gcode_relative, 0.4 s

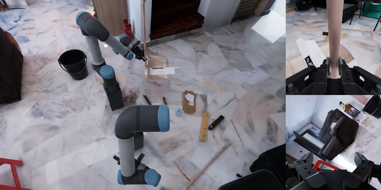R -166 -415 430, -56 82 9, 41 37 -83, 85. L 376 281 492, 43 -75 -50, -88 -47 -4, 17. Camera -139 -738 1451, 26 54 -80, 90 -44 0

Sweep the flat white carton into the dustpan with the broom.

T1 G91 G1 X0.0 Y0.0 Z0.0 A0.0 B0.0 C0.0 S85.0
T2 G91 G1 X-64.3 Y49.9 Z33.2 A-0.2 B-2.4 C13.9 S0.0
